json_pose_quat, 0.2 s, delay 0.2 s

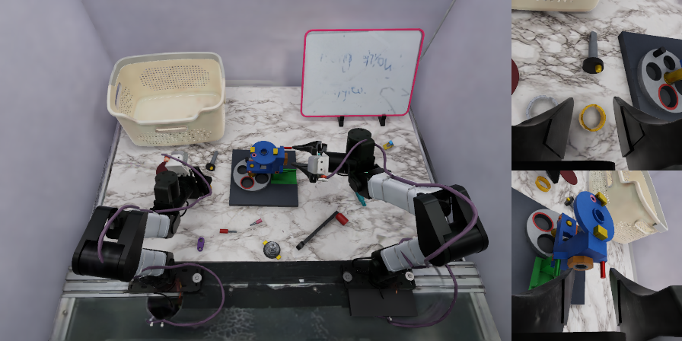R 318 -74 164, 23 95 -19, 69 -2 72, 46. L 306 219 52, 87 -31 -38, -16 -92 36, 52. Camera -168 55 940, 49 -1 -87, -1 -100 1
{"right": {"position": [0.318, -0.074, 0.164], "rotation": [0.160, -0.362, -0.682, -0.616], "gripper": 0.046}, "left": {"position": [0.306, 0.219, 0.052], "rotation": [0.202, 0.830, 0.028, 0.519], "gripper": 0.052}}

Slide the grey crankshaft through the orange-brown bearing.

{"right": {"position": [0.317, -0.074, 0.164]}, "left": {"position": [0.319, 0.213, 0.046], "rotation": [0.203, 0.831, 0.027, 0.517]}}
